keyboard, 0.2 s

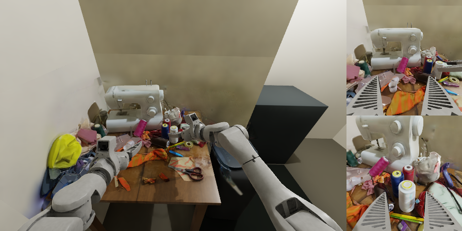R 30 554 627, -49 56 66, 81 1 59, 93. L -203 466 442, 1 39 92, 100 0 -1, 119. Base. Camera 661, 1 57 82, 100 -2 0

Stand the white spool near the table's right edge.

R> a4 f7 w7 x7 L> x1
